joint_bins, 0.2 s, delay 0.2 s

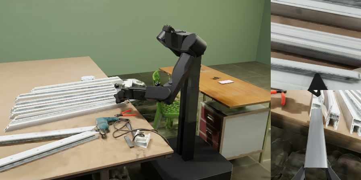R joints 47 3 10 -104 17 -10 -16, 161 -156 30, 96 9 -26, 16 -95 25, 25. L joints 35 -9 -59 69 31 -24 -36, 439 -110 49, 23 -70 -68, -95 -31 0, 0. Camera 947 1683 820, -32 -88 -34, -94 34 0

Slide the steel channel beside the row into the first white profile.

118 127 129 129 135 128 138 0 128 128 128 128 128 128 128 0
